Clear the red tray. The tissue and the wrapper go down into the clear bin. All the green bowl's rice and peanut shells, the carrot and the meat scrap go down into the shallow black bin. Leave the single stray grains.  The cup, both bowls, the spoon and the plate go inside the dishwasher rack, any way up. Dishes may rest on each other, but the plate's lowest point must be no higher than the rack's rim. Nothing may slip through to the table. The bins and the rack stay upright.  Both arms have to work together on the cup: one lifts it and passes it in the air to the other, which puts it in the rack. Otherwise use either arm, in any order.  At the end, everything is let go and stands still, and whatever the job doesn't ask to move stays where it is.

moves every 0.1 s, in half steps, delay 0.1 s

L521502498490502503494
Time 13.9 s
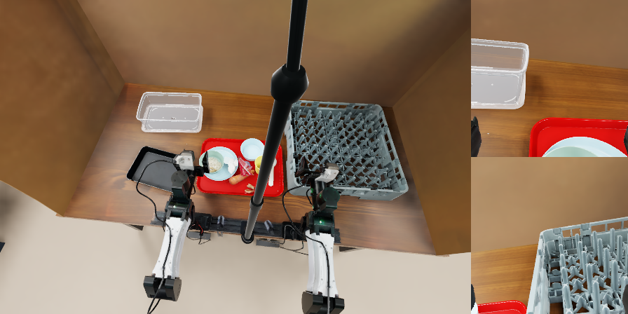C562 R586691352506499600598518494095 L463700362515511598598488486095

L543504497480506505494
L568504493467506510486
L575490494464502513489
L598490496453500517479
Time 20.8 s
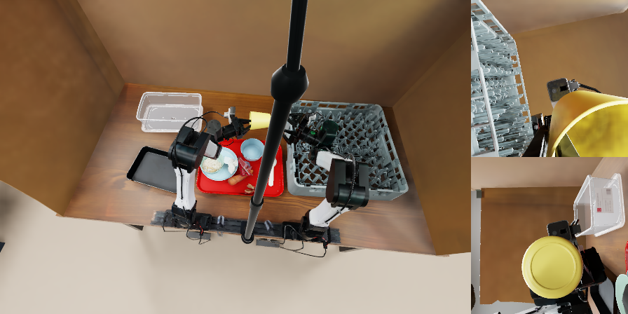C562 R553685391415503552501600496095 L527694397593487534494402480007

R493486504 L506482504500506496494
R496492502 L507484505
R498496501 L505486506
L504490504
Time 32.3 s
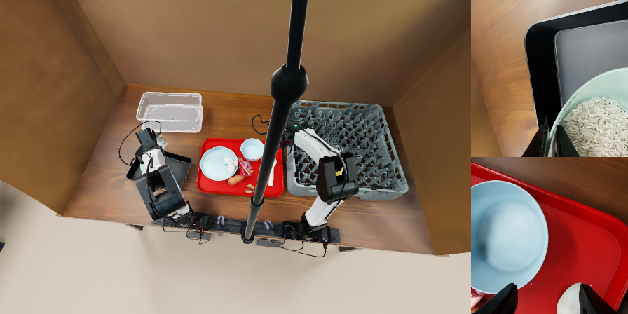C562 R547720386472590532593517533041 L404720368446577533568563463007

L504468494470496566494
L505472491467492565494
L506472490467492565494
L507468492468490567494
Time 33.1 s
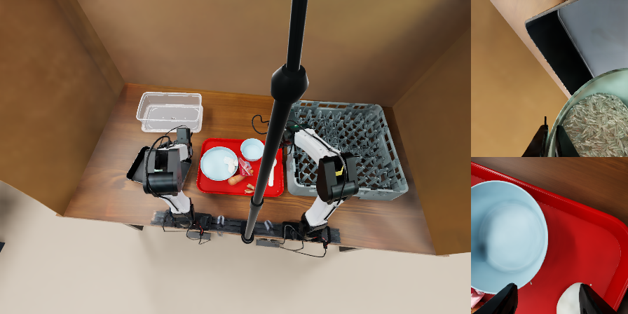C562 R547719386472590532593517533041 L413720371413546516526572435007

L508438512493490557494
L502444513502492541494
L498450510511494526494
L498458510511494517494
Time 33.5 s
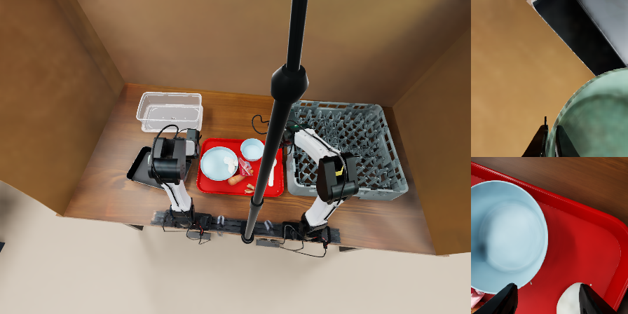C562 R547719386472590532593517533041 L415717371403524509510567426007

L498464510511496513494
L500470513514498511494
L499472512512498510494
L501478506505498506494
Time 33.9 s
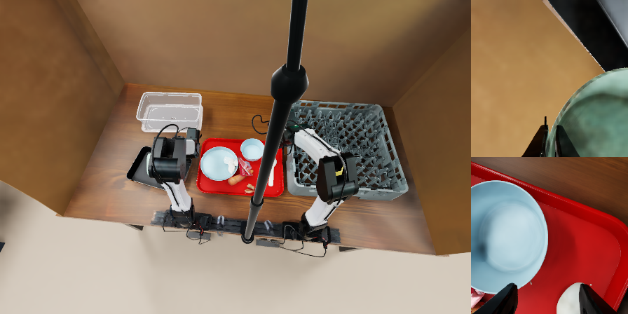C562 R547719386472590532593517533041 L415715371402520508508569428007

L500482504
L500490504
L501496502
hold
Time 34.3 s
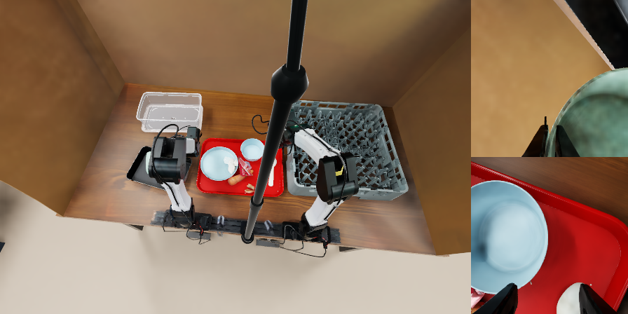C562 R547719386472590532593517533041 L415713372402517508507570429007

hold
hold
hold
R491514504
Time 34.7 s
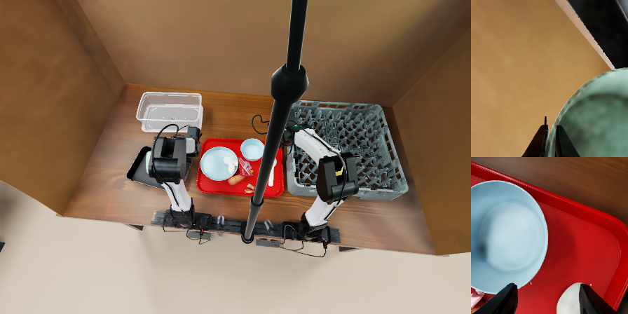C562 R547719386472590532593517533041 L415712372402517508507571430007

R483526511
R472546520
R471560528
R474568528
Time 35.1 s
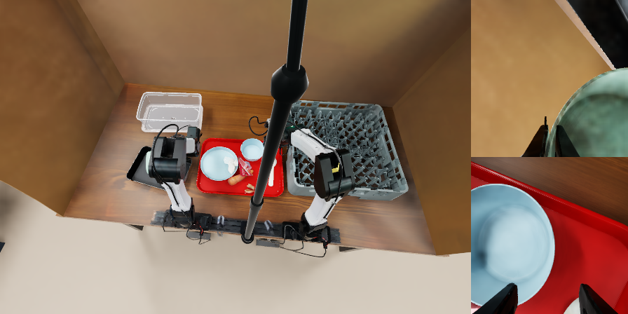C562 R544723387471590532592517535041 L415712372402517508507571430007

R479570530
R484558526
R487548524
R491524518
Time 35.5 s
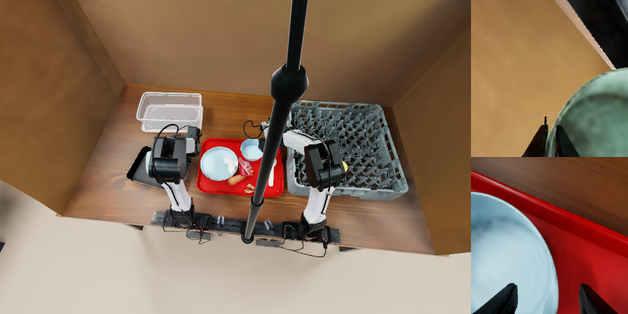C562 R540736392472591531592517535041 L415712372402517508507571430007

R495508513
R498498510
R500496509
R499498507 L500484500506502490494
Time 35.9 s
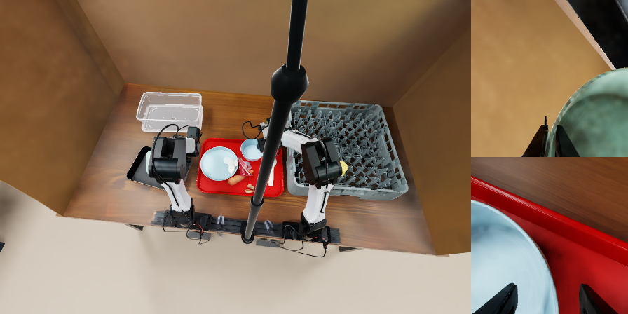C562 R539738393472591531592517534041 L415712372402517508507571430007

R500500504 L500468500513502480494
R501500502501502502460 L508438507523504462494
R501500502500500500460 L517424516531508445494
R502502499500500500485 L547440541539512439494
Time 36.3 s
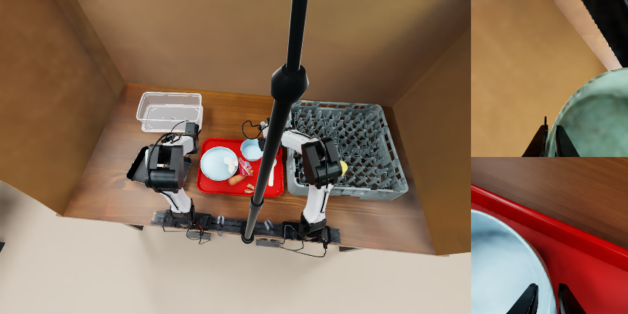C562 R539737394471590532593517533010 L416704372404527511513573433007

R504504498 L572466560537514439494
R504504498 L605500582529520441494
R503504496 L630514596527524442494
R501482502504500500496 L643522605524524444494
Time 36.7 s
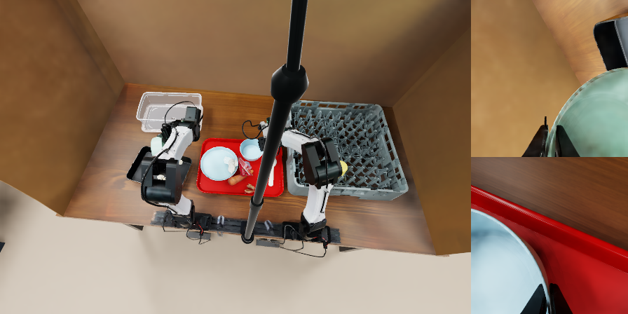C562 R539737394471590533593517533004 L427693381417549527528578445007

R500460504510500502496 L646524602519524444494
R499418507511500504496 L652524592517522445494
R499374507513500505496 L657522583513522445494
R500334513517500507496 L663524569508522445494
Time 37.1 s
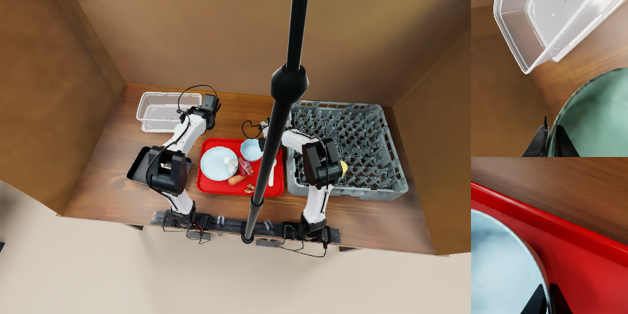C562 R539737393472591532593517533004 L448692395435562544540577450007

R501314520520502508496 L670528559504524445494
R540340505517510507496 L676530540500522446494
R578374491513518505496 L679532528496522446494
R624404472509528505496 L681532515492522448494
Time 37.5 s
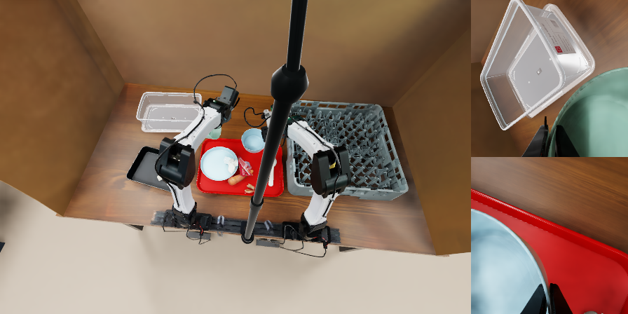C562 R542713393472589535593516532004 L478691406463573557553567448007

R650418464506534504496 L680532507490520447494
R659434451504536503496 L682532499488520448494
R658450440502534504496 L682532495486520449494
R654464437500532504496 L682534480481520452494
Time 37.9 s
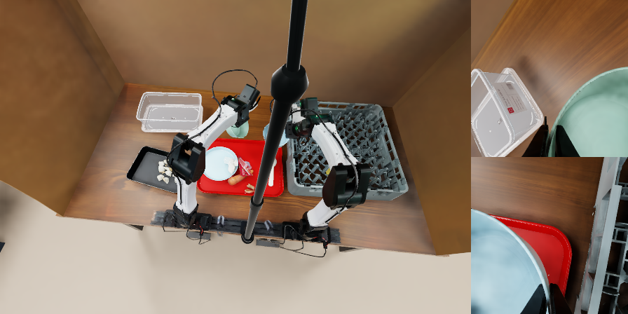C562 R564702390480588542598516513004 L502692408486579560560555442007

R652468436500532504496 L681536469479520452494
R648478438500530504496 L676538451475522454494
R645484437500528504496 L675538438472522456494
R643494438503528505496 L670538425468522458494
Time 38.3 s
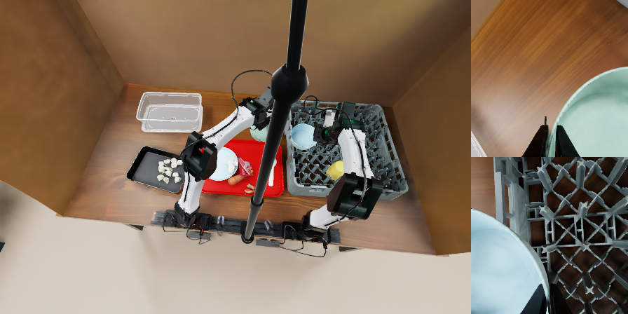C562 R598698381492589544598516485004 L533693402514583554563535430007

R643496443504528504496 L665538414467522460494
R641500446504528504496 L661540405464522462494
R642504448502526504496 L659538402464522462494
R645506455502526504496 L659538402462522463494
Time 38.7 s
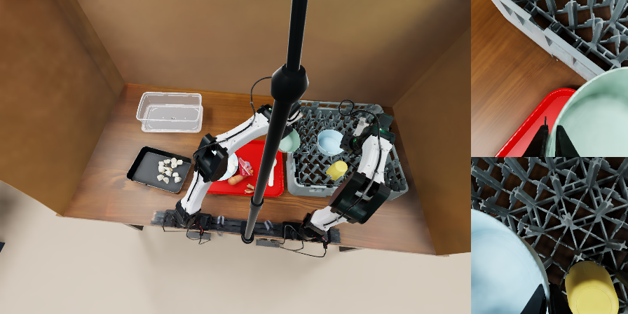C562 R625699370502590544592516463004 L559696389536584541558514420007

R649500458504528503496 L655538399463522465494
R649498458504528503496 L638540410465520470494
R651498457504530503496 L619542419467518474494
R630504465505526502496 L579552448475514481494
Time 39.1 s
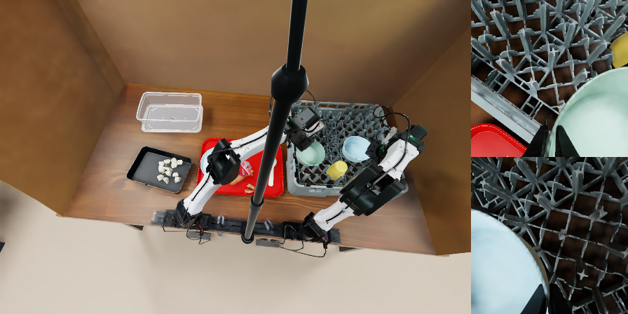C562 R653702362511591540582515444004 L582698374554581525550494414007

R610508470505522502497 L549564469481508489494
R565522483505512502497 L522558482485506496494
R537530493505506502497 L506564486487504504494
R511520499 L504560489487504506494
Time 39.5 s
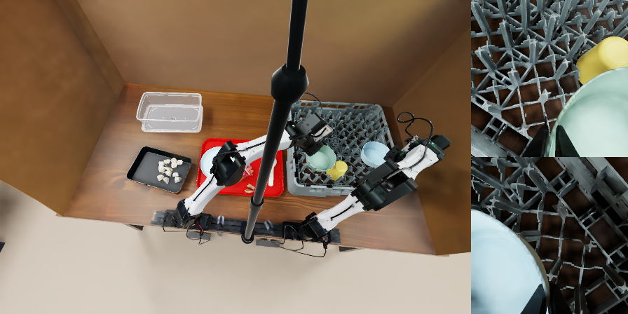C562 R671706357516591538573515434004 L590700370561577520546486412007

R496514497 L503556492489504505494
R491512495503498505497 L504554494489504505494
R491512495503498505497 L503554492489506505494
R491512495503498505497 L501548493491504504494
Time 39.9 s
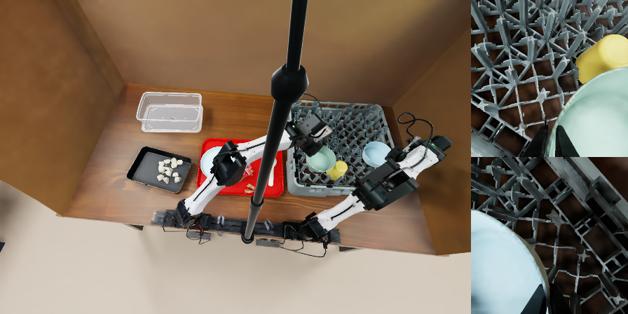C562 R672706357517590539573515434004 L590702369561577518546484413007

R491512495503498505497 L501530493495504503494
R492506497 L501508497
R494500501 L502496499
R496498502 L501494502
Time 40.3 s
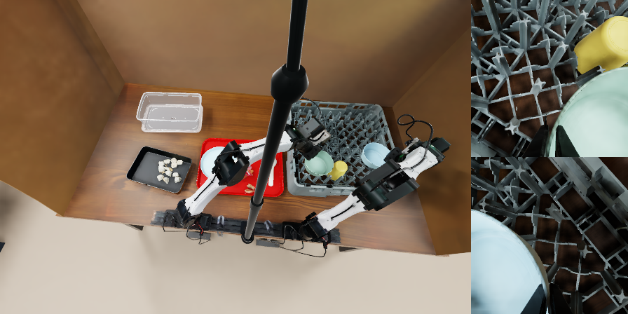C562 R672708357515591539573516434004 L590707368560579514545482412007

L501496502
L499496503
L499496503
L499496503
